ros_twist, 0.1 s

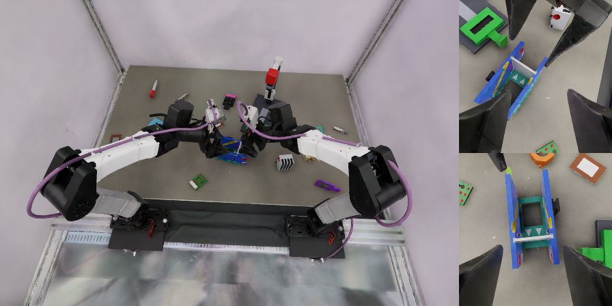R 274 -50 119, 27 78 -57, 94 -34 -3, 71. L 241 28 161, 24 -87 -43, -93 -33 15, 69. Camera -192 -1 869, 49 1 -87, 4 -100 2

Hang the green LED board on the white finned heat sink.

right_twist: {linear: {x: -0.022, y: -0.108, z: -0.006}, angular: {x: -0.17, y: 0.16, z: -0.65}}
right_gripper: {position: 0.071}
left_twist: {linear: {x: -0.072, y: 0.058, z: -0.039}, angular: {x: 0.52, y: 0.22, z: 0.32}}
left_gripper: {position: 0.069}
